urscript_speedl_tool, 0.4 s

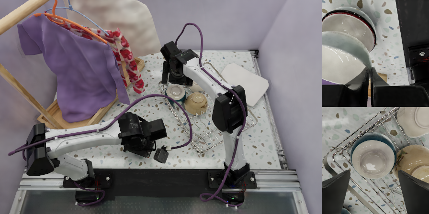R 79 816 576, 7 90 44, 99 -2 -12, 85. L -105 801 269, 3 99 11, -33 11 -94, 5. Camera 952, 0 87 48, 100 0 0

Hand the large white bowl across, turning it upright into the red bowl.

speedl(in_tool([-0.020, -0.003, 0.034, 0.02, -0.01, 0.01]), a=5) # right
rq_move(5) # right
speedl(in_tool([-0.001, 0.007, 0.056, 0.00, 0.00, 0.00]), a=5) # left
rq_move(255) # left
